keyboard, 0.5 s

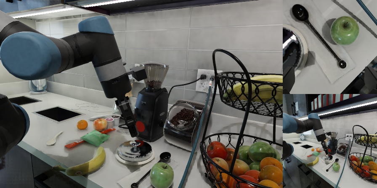R -20 212 485, 33 94 7, 21 0 -98, 85. Camera 392, 1 23 97, 100 -3 0

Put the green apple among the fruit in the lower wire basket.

> d42 f57 s14 i1 e2 l5
